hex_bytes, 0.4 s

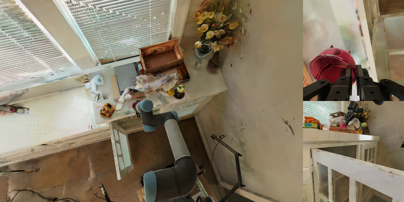R -130 1191 302, -33 93 15, 3 17 -98, 5. Camera 1649, -1 96 30, 100 1 0

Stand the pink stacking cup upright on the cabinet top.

80A81C875803820801FFF
